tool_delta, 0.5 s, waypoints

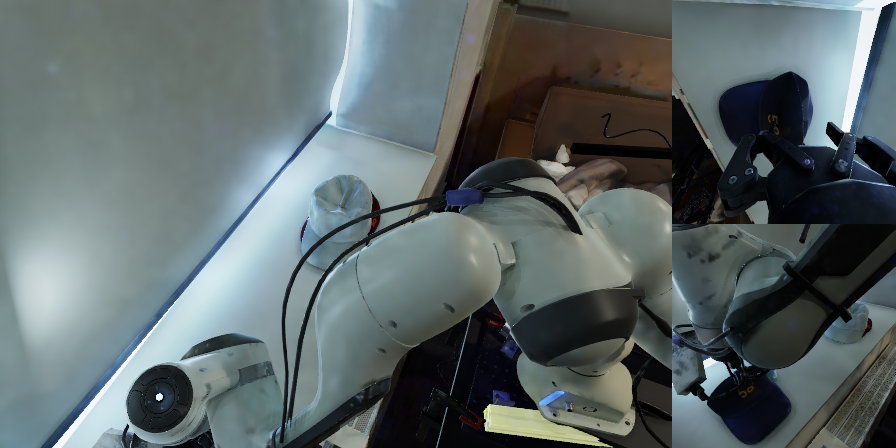R -272 801 251, -23 94 23, -81 -32 49, 87. Camera 905, 0 75 67, 100 0 0

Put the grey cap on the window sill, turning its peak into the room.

R384515439507495515501
